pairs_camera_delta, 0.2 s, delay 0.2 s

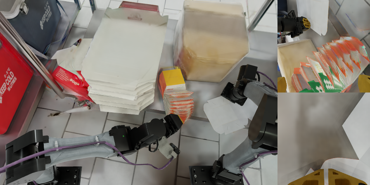R 437 18 942, 14 15 98, 82 53 -20, 0. L 127 127 731, 75 -13 65, -48 57 66, 73. Camera 875, 0 -43 -90

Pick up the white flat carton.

R: position x=-6 y=-15 z=+1 rotation rx=+0.5 ry=+2.3 rz=+5.6 | L: position x=+0 y=+0 z=+0 rotation rx=+0.0 ry=+0.1 rz=+0.0 grip=-1
